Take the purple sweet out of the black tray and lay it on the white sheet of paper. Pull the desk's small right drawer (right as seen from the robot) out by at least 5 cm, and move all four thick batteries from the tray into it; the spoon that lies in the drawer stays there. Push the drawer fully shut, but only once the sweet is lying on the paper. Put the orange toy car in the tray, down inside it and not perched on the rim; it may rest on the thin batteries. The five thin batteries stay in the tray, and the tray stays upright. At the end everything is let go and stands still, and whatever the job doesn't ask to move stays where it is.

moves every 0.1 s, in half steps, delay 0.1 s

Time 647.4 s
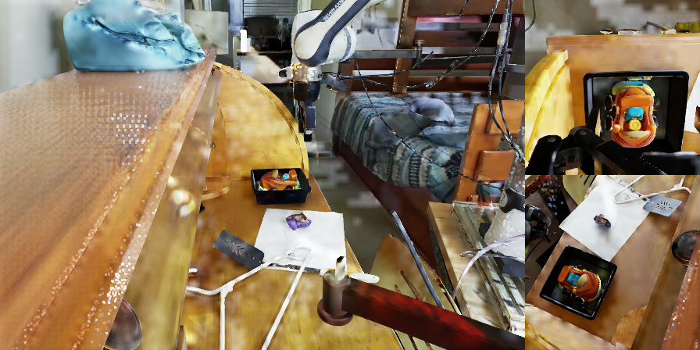C523 R532587517500600499508499400082e606463446

R509506489
R506508491
R503506493
R502504496
hold
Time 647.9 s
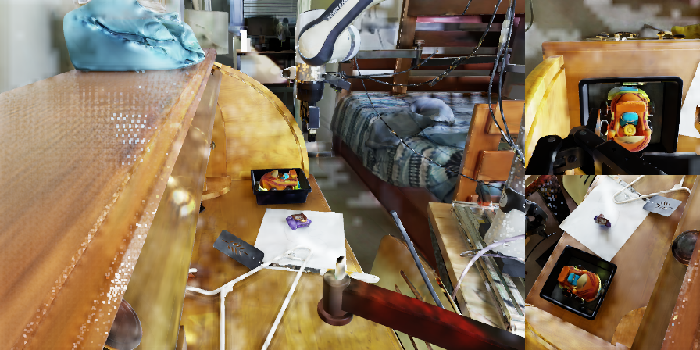C523 R534588516501600498508498400082e607463445

hold
R497498499
hold
hold
hold
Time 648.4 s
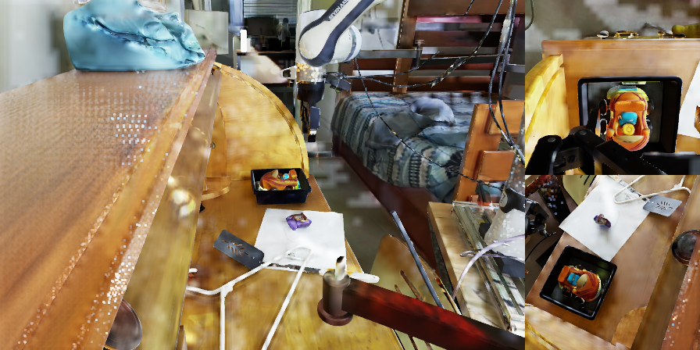C523 R534587515500600499509499400082e608462444

hold
hold
hold
hold
hold
